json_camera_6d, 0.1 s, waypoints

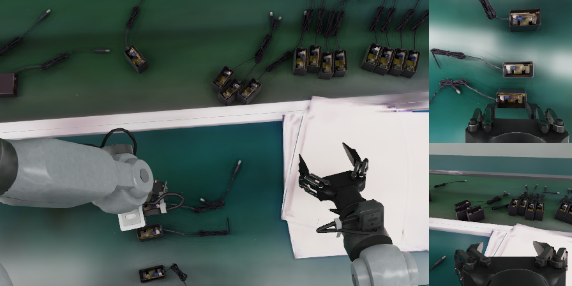R 211 15 1180, -21 -64 74, 97 -25 6, 89. L -133 119 1224, 8 23 97, -97 23 3, 51. Camera 1252, 0 -24 -97
{"right": {"position": [0.211, 0.015, 1.180], "rotation": [-0.147, -0.731, -0.667, 0.967, -0.248, 0.059], "gripper": 0.089}, "left": {"position": [-0.133, 0.119, 1.224], "rotation": [0.217, 0.947, -0.239, -0.973, 0.230, 0.027], "gripper": 0.051}}

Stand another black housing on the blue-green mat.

{"right": {"position": [0.211, 0.015, 1.180], "rotation": [-0.147, -0.731, -0.667, 0.967, -0.248, 0.059], "gripper": 0.089}, "left": {"position": [-0.135, 0.117, 1.225], "rotation": [0.211, 0.949, -0.235, -0.974, 0.223, 0.025], "gripper": 0.066}}
